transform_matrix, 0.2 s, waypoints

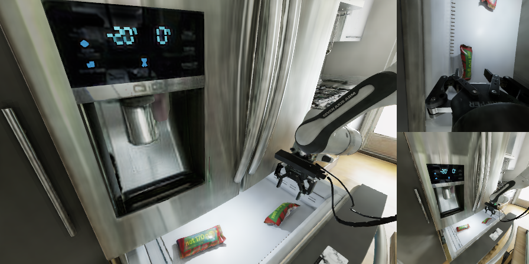R 481 -125 -67, 9 24 -97, 99 -14 5, 76. Camera 338 483 457, 67 -62 -42, -69 -72 -4
matrix: 0.119 0.989 0.086 0.481 0.961 -0.136 0.243 -0.125 0.252 0.054 -0.966 -0.067; gripper: 0.076

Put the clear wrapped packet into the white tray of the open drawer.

matrix: 0.117 0.991 0.068 0.444 0.962 -0.130 0.242 -0.126 0.248 0.037 -0.968 0.001; gripper: 0.077
